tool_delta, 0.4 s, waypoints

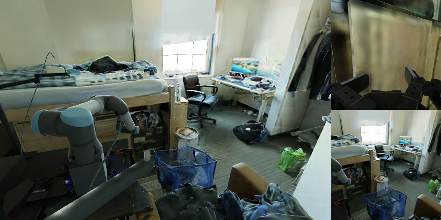R -490 777 1505, -28 55 78, 19 83 -52, 68. Camera 1434, 0 39 92, 100 0 0

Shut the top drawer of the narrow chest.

R496501507500499500501
